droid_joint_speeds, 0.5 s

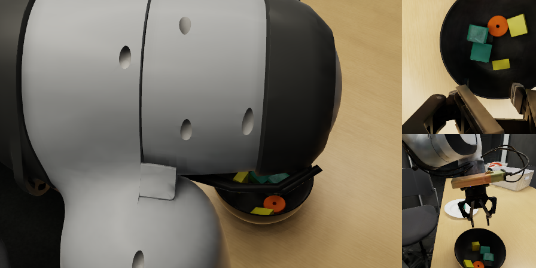R joints -19 -4 4 -141 -27 131 -31, 419 -178 107, -15 -30 -94, -58 80 -16, 54. Camera -187 2 856, 63 -13 -77, -20 -98 0

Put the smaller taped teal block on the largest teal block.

[-0.09, -0.07, -0.20, -0.14, 0.22, 0.24, -0.27, 0.43]
